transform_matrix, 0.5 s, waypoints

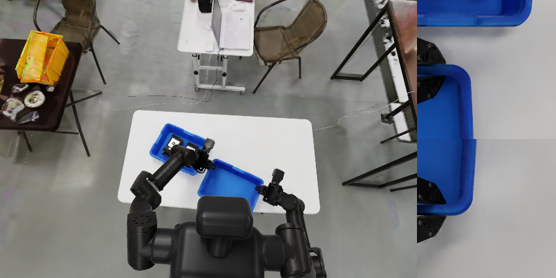R 309 -249 89, 28 9 -96, -31 -93 -18, 16. L 423 28 89, 14 -29 -95, -39 -89 22, 17. Camera 23 33 1507, 37 2 -93, 6 -100 1
right matrix: 0.907 -0.314 0.279 0.309 -0.351 -0.932 0.092 -0.249 0.231 -0.182 -0.956 0.089; gripper: 0.016
left matrix: 0.911 -0.390 0.138 0.423 -0.339 -0.894 -0.292 0.028 0.237 0.219 -0.947 0.089; gripper: 0.017

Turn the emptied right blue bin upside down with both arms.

right matrix: 0.642 -0.169 0.748 0.333 -0.200 -0.979 -0.050 -0.254 0.740 -0.117 -0.662 0.245; gripper: 0.000
left matrix: 0.638 -0.454 0.622 0.427 -0.190 -0.876 -0.444 0.028 0.746 0.165 -0.645 0.247; gripper: 0.000
